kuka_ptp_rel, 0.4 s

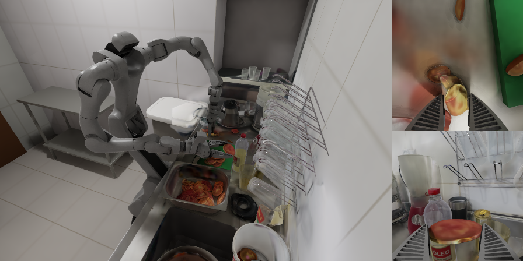R joints -92 -10 -15 -120 6 -19 10, 545 0 210, 86 47 -21, 47 -88 -8, 89. L joints -37 67 154 -99 -115 39 11, 347 379 24, -2 -8 -100, -15 -99 9, 43. Camera 656 -802 878, -28 77 -56, 94 34 0

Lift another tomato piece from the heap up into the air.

R: PTP_REL {A1 0.23, A2 -0.27, A3 1.16, A4 -0.21, A5 0.33, A6 -0.63, A7 0.09}
R: GRIP(84.6)
L: PTP_REL {A1 0.62, A2 -0.28, A3 -0.12, A4 0.29, A5 0.04, A6 -0.44, A7 -0.19}
L: GRIP(44.4)
